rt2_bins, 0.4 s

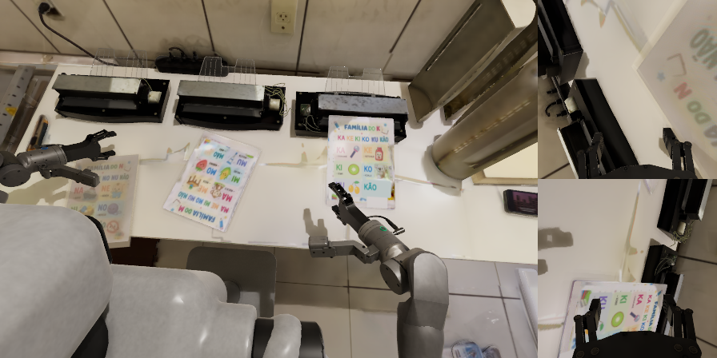R 304 -361 125, 71 37 -60, 53 28 80, 72. L 458 344 43, 64 -48 -59, -47 36 -80, 72. Camera 94 -201 762, 36 3 -93, 8 -100 0

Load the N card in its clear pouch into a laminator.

0 128 128 128 128 128 128 1 123 128 152 125 123 137 0
